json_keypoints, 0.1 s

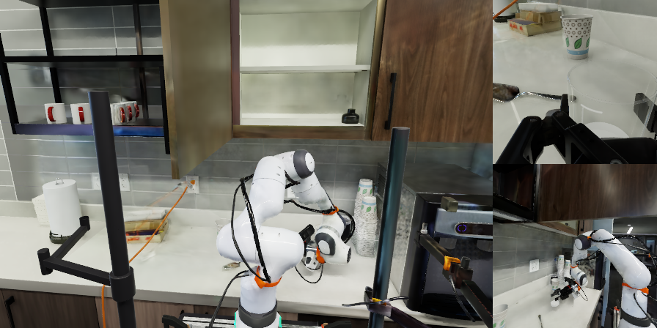R 518 -62 79, 47 86 -19, 87 -49 -4, 70. Camera -768 -43 827, 96 10 -26, 10 -99 0
{"arm": {"points": [461.5, -165.5, 101.6, 478.9, -40.1, 81.0, 557.7, -84.3, 77.2]}}

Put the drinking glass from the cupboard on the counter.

{"arm": {"points": [468.8, -168.5, 76.6, 503.4, -52.7, 56.2, 547.2, -76.5, 56.1]}}
